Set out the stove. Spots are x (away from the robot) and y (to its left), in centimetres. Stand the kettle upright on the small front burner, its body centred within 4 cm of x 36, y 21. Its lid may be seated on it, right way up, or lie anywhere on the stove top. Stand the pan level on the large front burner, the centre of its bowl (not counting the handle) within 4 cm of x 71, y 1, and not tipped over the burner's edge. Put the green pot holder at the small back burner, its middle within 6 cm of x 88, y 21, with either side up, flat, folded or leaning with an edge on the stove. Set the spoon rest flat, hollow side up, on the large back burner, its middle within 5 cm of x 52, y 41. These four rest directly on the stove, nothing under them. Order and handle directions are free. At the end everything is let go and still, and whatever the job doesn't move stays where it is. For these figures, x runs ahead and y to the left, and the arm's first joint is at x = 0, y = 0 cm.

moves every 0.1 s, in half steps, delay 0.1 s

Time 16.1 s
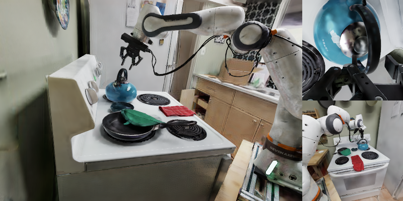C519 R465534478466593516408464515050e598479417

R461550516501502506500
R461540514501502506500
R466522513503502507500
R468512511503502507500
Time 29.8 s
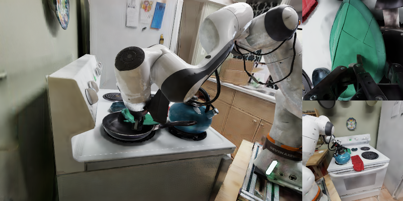C519 R502575391511577563488564424025e594476395

R504500503502500502475
R504504501500502500485
R505510497498502500490
R503510496498502498490
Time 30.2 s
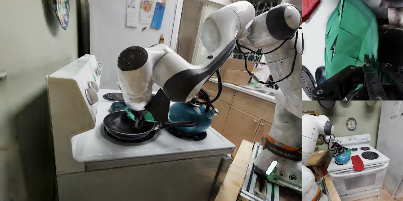C519 R502574392510576564487565425010e594475395

R503510496498500498490
R501508496
R501508496
R501508496
R499508496
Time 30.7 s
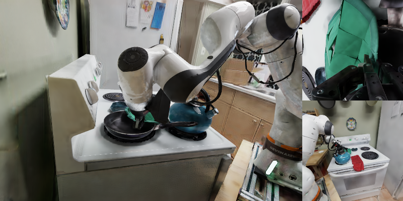C519 R502574392510576564487565425010e594475395

R499506496
R499506496
R499506496
R499504496
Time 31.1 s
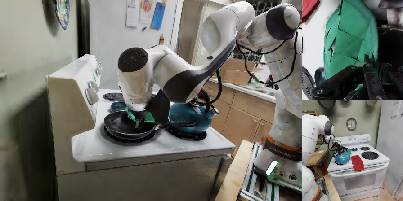C519 R502574392510576564487565425010e594475395

R499504496
R499504496
R499504496
R499504496
R490472496
R483442495
R475410502
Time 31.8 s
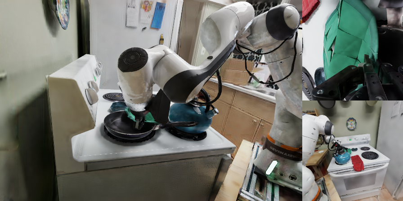C519 R502574391510576564487565425010e595475395

R470382511
R468358537502494498490
R464344557506486499490
R466340586508480499490
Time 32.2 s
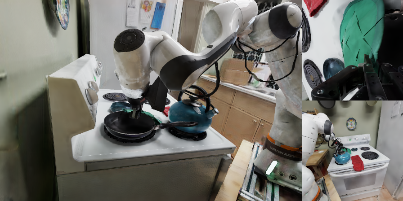C519 R496561395508577564488564424010e597472395

R466338610512474500490
R458350633514470500490
R452362646516466503490
R448392660518466503490
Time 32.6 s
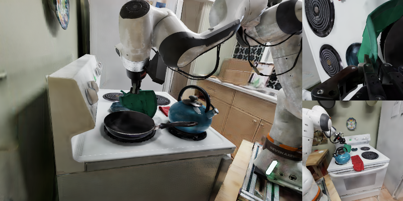C519 R490542411499574567497567426010e603467398

R446414668518464503490
R446444669520464501490
R446464669520466501490
R446476669520466501490
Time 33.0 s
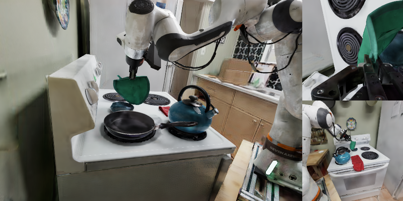C519 R481536437486570570508571430010e606466403

R443482665518466501490
R437486664518466503490
R432488665518468503491
R428486667518468503490
